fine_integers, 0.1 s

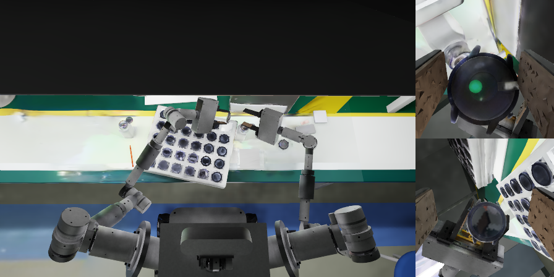R 518 -165 197, 49 82 -31, -53 0 -85, 64. L 522 -69 191, 20 -78 -60, 80 -22 56, 47. Camera 13 31 1369, 32 -2 -95, 0 -100 2
51781,-16541,19651,-16450,9126,-440,6425,52218,-6896,19093,19272,11160,-2979,4735

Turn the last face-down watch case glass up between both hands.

51774,-13927,19742,-16433,9093,-468,6376,51748,-6979,19478,17742,13128,-4597,3564
